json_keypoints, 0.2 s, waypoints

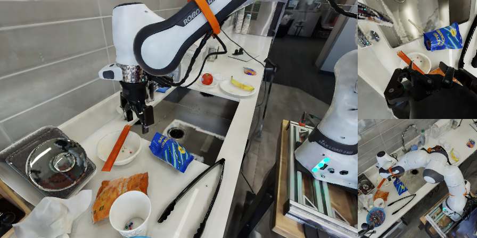R 590 298 299, -2 7 -100, -95 29 4, 88. Camera 272 637 677, 35 -72 -60, -88 -48 6
{"arm": {"points": [592.2, 289.6, 418.3, 641.3, 282.2, 296.4, 538.3, 313.9, 300.7]}}

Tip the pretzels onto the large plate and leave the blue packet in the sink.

{"arm": {"points": [577.0, 271.1, 417.5, 623.5, 261.1, 294.7, 530.2, 315.8, 302.8]}}
